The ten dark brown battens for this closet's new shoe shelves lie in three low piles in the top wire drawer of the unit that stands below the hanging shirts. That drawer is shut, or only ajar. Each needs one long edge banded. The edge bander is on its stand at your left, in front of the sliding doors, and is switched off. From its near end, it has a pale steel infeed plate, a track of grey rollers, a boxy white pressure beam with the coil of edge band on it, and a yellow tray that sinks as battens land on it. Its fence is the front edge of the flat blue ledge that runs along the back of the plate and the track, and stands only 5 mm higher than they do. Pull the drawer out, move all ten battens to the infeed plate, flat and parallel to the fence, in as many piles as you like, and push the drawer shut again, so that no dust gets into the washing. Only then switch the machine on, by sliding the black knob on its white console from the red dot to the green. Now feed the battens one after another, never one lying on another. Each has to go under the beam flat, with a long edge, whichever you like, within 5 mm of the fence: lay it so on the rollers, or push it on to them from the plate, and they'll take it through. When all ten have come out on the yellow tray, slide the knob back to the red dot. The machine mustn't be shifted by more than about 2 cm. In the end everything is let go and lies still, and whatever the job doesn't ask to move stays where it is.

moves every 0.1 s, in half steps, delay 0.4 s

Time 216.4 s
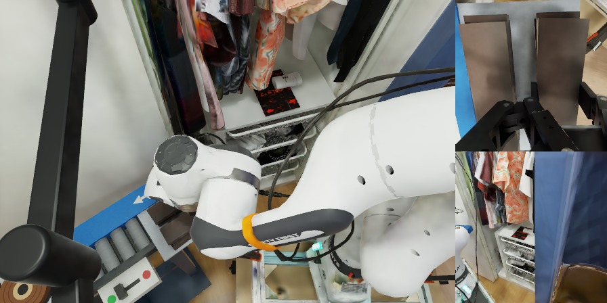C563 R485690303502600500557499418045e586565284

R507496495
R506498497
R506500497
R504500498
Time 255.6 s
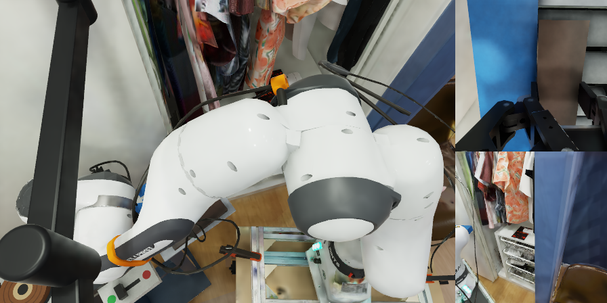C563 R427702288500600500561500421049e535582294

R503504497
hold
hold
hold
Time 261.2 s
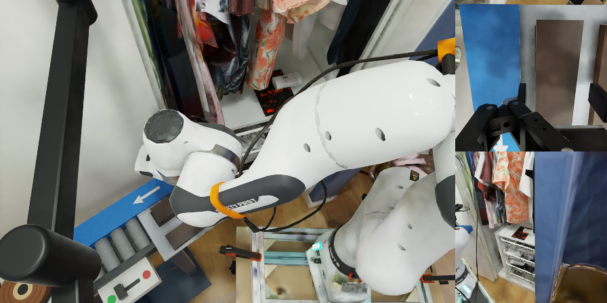C563 R476696318499600500560501420068e573566290

R493508502
R493506502499500499460
R494502503499500499460
R494498503500500500460
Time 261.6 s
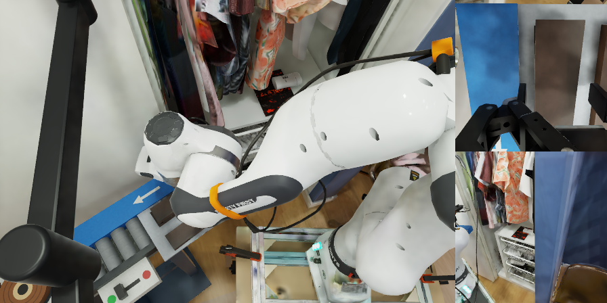C563 R476697318499600500560501420068e572566290

R494496503500500500460
R497498503500500500460
R499498501500500500460
R501498501500500500460
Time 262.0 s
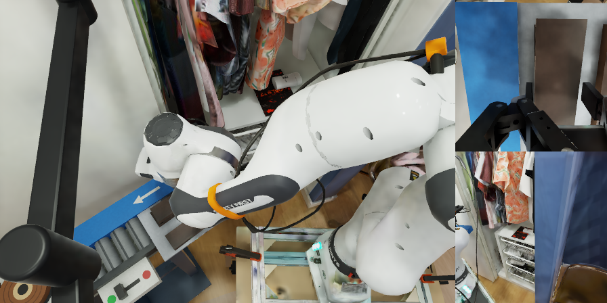C563 R475698318500600500560500420050e571566291

hold
hold
hold
hold
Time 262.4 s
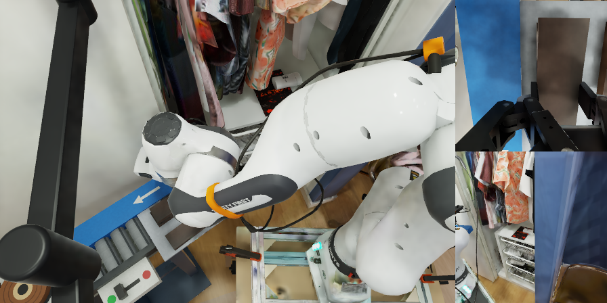C563 R475698318500600500560500420045e570566291

hold
hold
hold
hold
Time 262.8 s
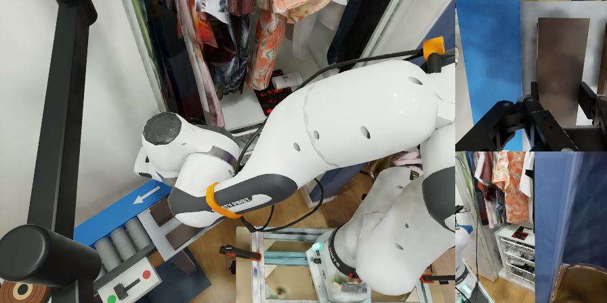C563 R475698318499600500560500420045e570566291

R501482499
R501468499
R503454500
R506444497
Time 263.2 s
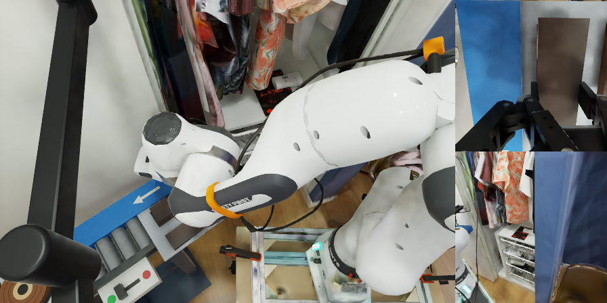C563 R475698318499600500560500420045e570566291

R507456495
R507472495
R508486494
R508496494
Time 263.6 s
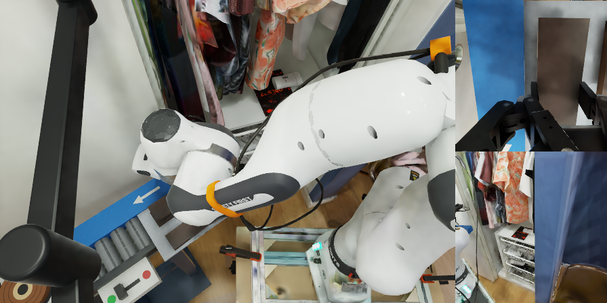C563 R474694319499600501560501420045e572566290

R507498493
R507498493
R505498494
R503496494
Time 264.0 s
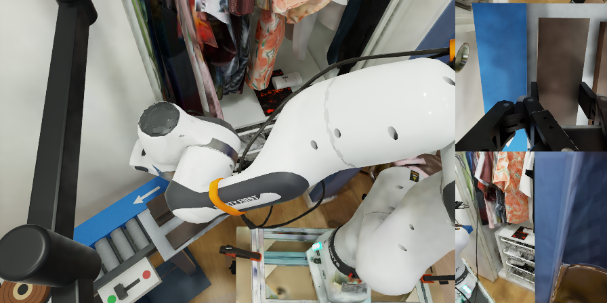C563 R474690319498600501560502420045e575565289

R501496496
R500496497
hold
hold
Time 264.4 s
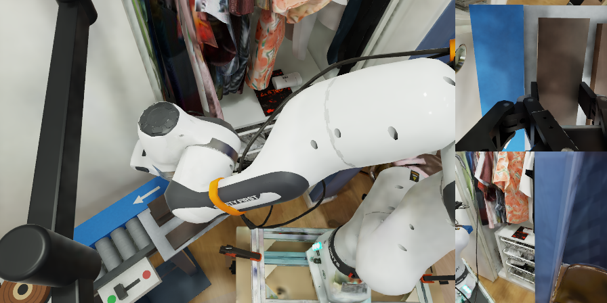C563 R475690319500600500560501420045e575565289

hold
hold
hold
hold
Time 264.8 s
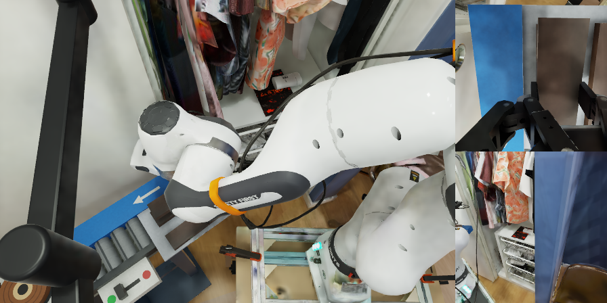C563 R475690319499600500560500420045e575565289

hold
hold
R480502487
R458502472
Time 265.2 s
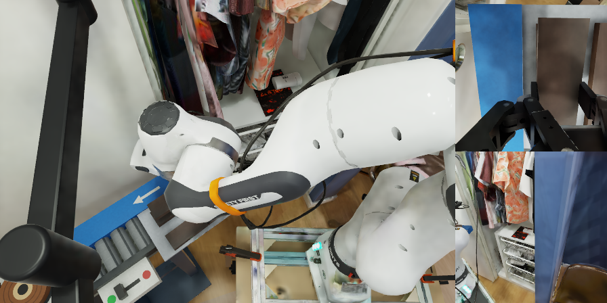C563 R475690318499600500560500420045e575565289

R434502456
R419506447
R411510443
R408514443501506496490
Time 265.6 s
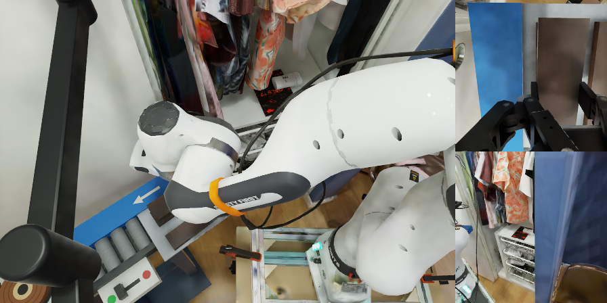C563 R474689318499600500561500421045e575565289

R406514446501506496490
R406514449503506497490
R406514452503504497490
R406514452503504497490
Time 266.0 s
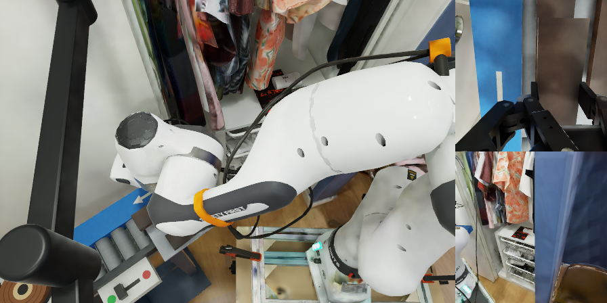C563 R465688310498600499562501422045e569566290

R406514452503504497490
R403514452504504498490
R403516452506504497490
R405516450506506497490
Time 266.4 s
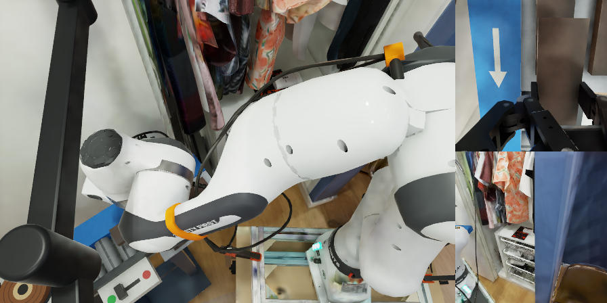C563 R451688300499600498562499421045e559569291

R412528454504506498490
R422540464504506498490
R440542477504504498490
R457548488
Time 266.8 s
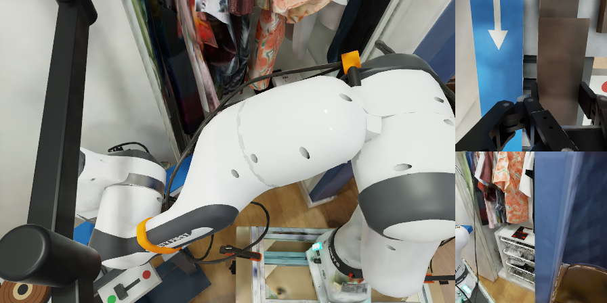C563 R441688293499600499562499422045e551573292

R470546494
R477544498503506500490
R480538498504506501490
R482528499503506503490
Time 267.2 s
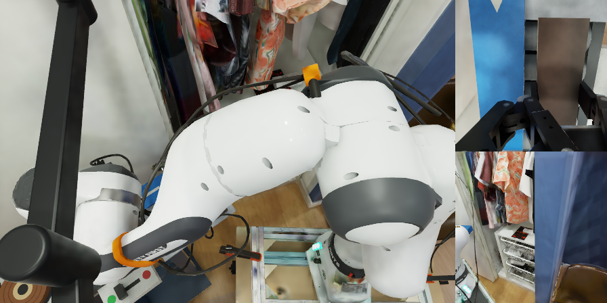C563 R431693287500600499562499422045e542577292

R479526502504504504490
R476524505503504506490
R473526508503504506490
R472530510503504506490
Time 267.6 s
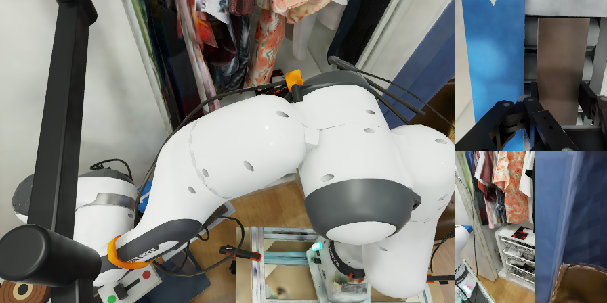C563 R431697287502600499562498421045e538580293

R474528511503504506490
R475524510503504506490
R478518509503504506490
R479514508503504506490
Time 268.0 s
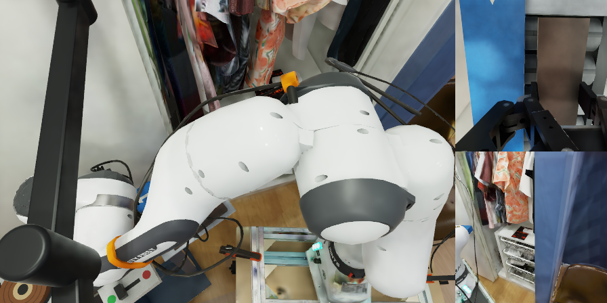C563 R431699287502600499562497421045e537581293

R480512506505504507490
R480512506503504506490
R485512505503504506490
R490510502
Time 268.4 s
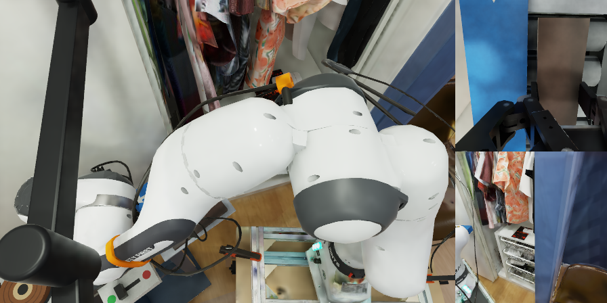C563 R430700287503600498562497421045e536582293

R493506499
R498500496
R498496496
R500496497
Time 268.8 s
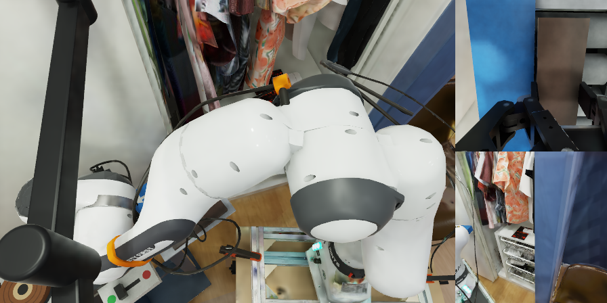C563 R428702288500600500561500420045e535582294

hold
hold
hold
hold
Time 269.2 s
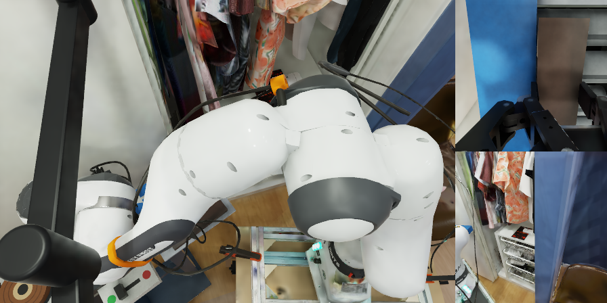C563 R427702288499600500560500420045e535583294

hold
hold
hold
hold
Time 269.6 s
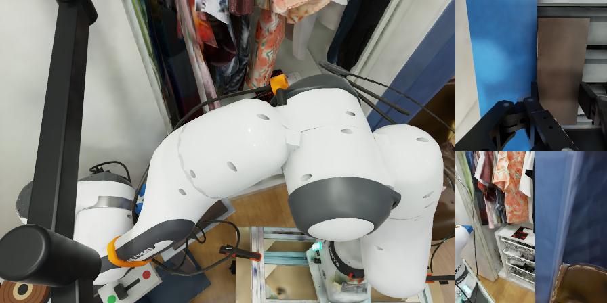C563 R427702288499600500560500420045e535583294

hold
hold
hold
hold
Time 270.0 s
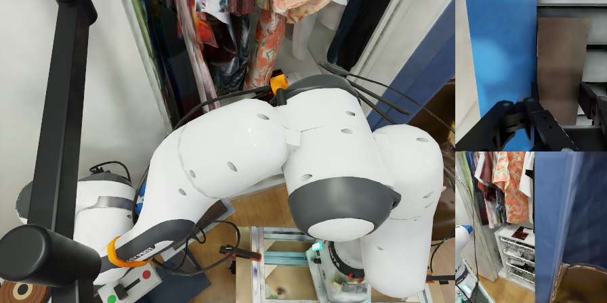C563 R427702288499600500560500420045e535583294

R504500501500500497523
R504498501500500497523
R504498501500500497523
R504498501500500497516
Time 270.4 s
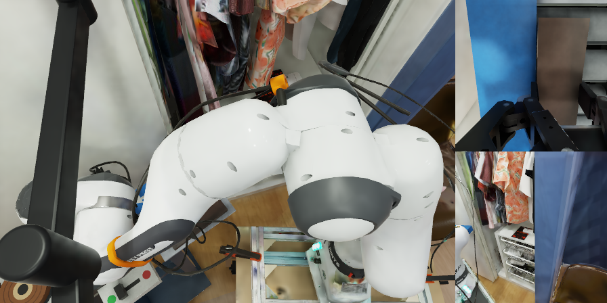C563 R427702288499600500560500420045e535583294

R504498501500500497507
hold
hold
hold
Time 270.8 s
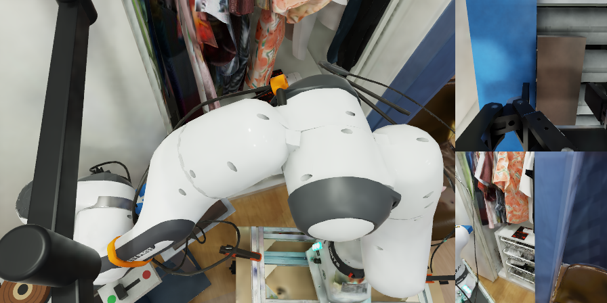C563 R427702288499600500560500420065e535583294

hold
hold
hold
hold
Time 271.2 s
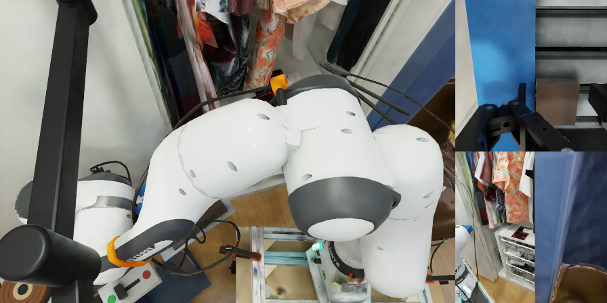C563 R428702288500600500560500420068e535583294

hold
hold
R500480497
R501456496
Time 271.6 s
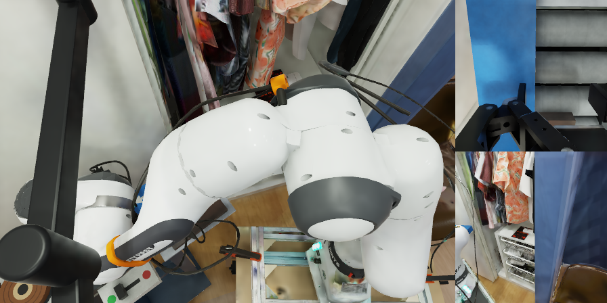C563 R428702288501600500560500420068e535583294

R521450506
R542450520
R569468528
R592486533
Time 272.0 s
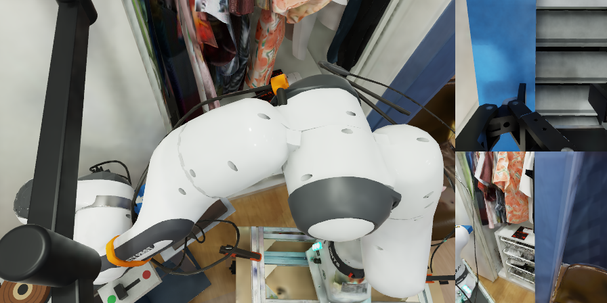C563 R428700288501600501560500420068e536582294

R603498533
R607504525
R607506520497496506500
R604508514498496509500
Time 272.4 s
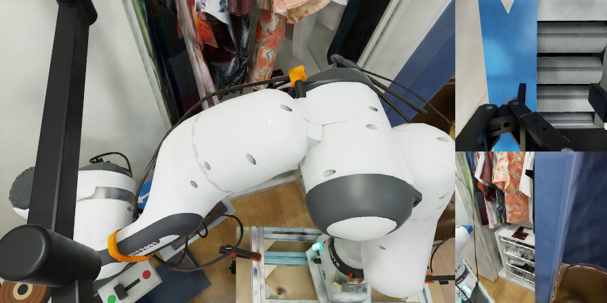C563 R431694291501600501559500419068e540579294

R605508513498498509500
R607508514499498507500
R604506514499498507500
R603506516499498507500
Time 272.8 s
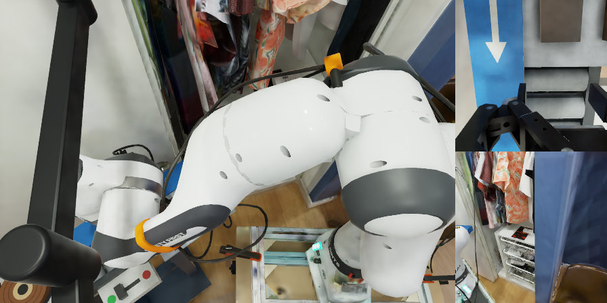C563 R447694296503600501560499420068e551573293

R604506517498498509500
R600506519499498510500
R594506519499498510500
R583504516500500508500
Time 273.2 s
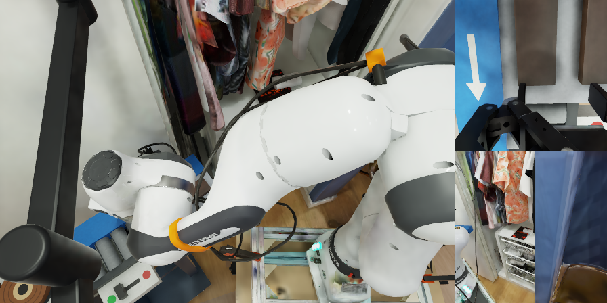C563 R461696298504600501560498420068e561569290

R569502514500500508500
R549502509499498510500
R539502508499498510500
R530504509498498509500
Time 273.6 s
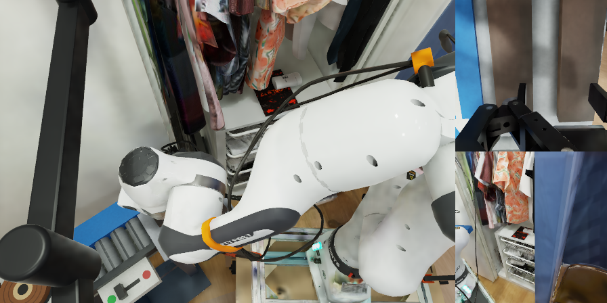C563 R473697300504600500560498420068e570566288

R527504509498500509500
R523504508498500509500
R522504509498500509500
R520504508499498507500
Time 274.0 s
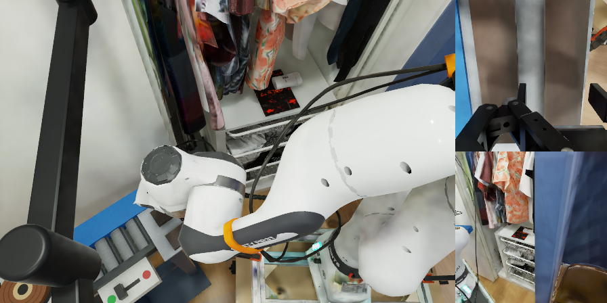C563 R481697302503600501560499420068e577565286

R520502508499498507500
R516502506499498507500
R509502505498498509500
R506502505498498509500
